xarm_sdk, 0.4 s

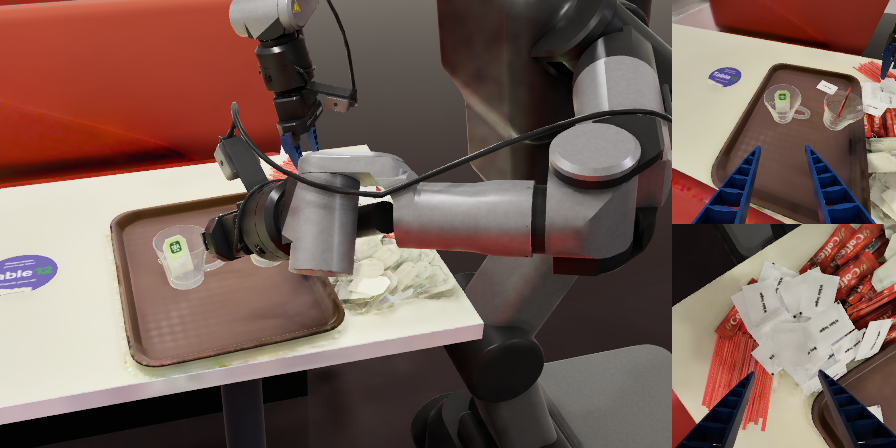R 266 -237 67, -21 13 -97, 49 87 0, 69. L 458 126 169, 30 -79 -53, -93 -36 1, 46. Camera 545 1001 739, -22 -82 -53, -97 26 0
right.set_servo_cartesian([265.8, -236.5, 67.4, 179.7, -14.4, 150.4])
right.set_gripper_position(584)
left.set_servo_cartesian([458.5, 125.7, 169.0, 179.0, -58.0, -68.2])
left.set_gripper_position(390)

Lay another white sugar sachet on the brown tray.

right.set_servo_cartesian([264.6, -233.5, 63.7, 180.0, -13.0, 150.4])
right.set_gripper_position(521)
left.set_servo_cartesian([458.4, 125.7, 168.9, 179.0, -58.1, -68.2])
left.set_gripper_position(397)
